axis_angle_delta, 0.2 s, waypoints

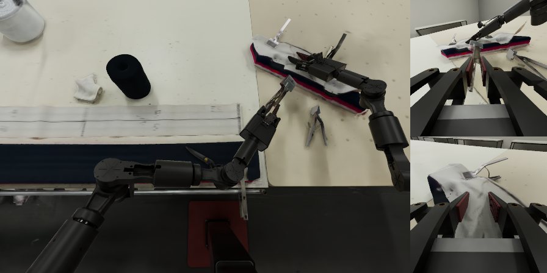R 887 -332 67, 78 43 -46, 49 -87 1, 39. L 586 -166 134, 75 -56 -35, -63 -77 -10, 15. Camera 281 125 742, 29 -2 -96, -1 -100 2

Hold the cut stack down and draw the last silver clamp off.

right position: -0.1 0.0 -0.3; rotation: 0.37 0.91 0.20 1.2; gripper: 4.0
left position: -2.3 -1.6 -3.2; rotation: 0.74 -0.55 -0.39 18.7; gripper: 0.0
